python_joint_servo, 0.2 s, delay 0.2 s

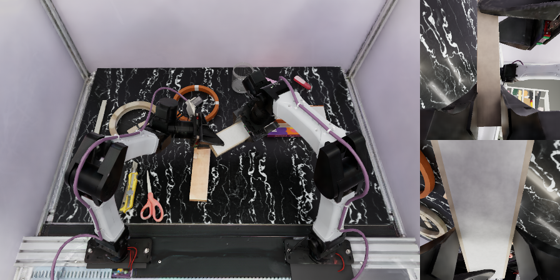R joints 27 107 94 -61 1 83, 355 -84 144, 27 12 -96, -79 -54 -29, 64. L joints -25 104 55 21 58 -55, 305 -4 152, 8 -96 -25, -17 -26 95, 22. Camera -174 7 949, 52 2 -85, 1 -100 -2
right.servo_j([0.471, 1.870, 1.645, -1.058, 0.016, 1.453])
right.gripper.move(0.064)
left.servo_j([-0.428, 1.815, 0.967, 0.367, 1.013, -0.967])
left.gripper.move(0.022)

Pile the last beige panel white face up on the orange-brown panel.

right.servo_j([0.469, 1.869, 1.642, -1.058, 0.015, 1.452])
right.gripper.move(0.023)
left.servo_j([-0.428, 1.816, 0.967, 0.370, 1.013, -0.966])
left.gripper.move(0.062)
